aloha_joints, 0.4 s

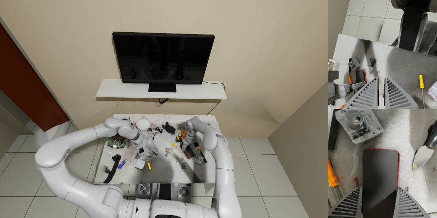R joints 21 -5 -153 -59 -50 53 -12, 557 -159 28, 1 0 -100, -56 83 -1, 63. L joints -72 61 158 -126 -20 -30 -46, 355 82 298, 0 -50 -87, -35 81 -47, 11. Camera -78 30 1247, 66 3 -75, 8 -100 3
[-1.253, 1.070, 2.752, -2.192, -0.356, -0.524, -0.801, 0.09, 0.368, -0.090, -2.679, -1.022, -0.864, 0.918, -0.215, 0.53]

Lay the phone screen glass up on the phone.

[-1.253, 1.070, 2.752, -2.192, -0.356, -0.524, -0.801, 0.10, 0.360, -0.080, -2.676, -1.001, -0.869, 0.938, -0.225, 0.63]
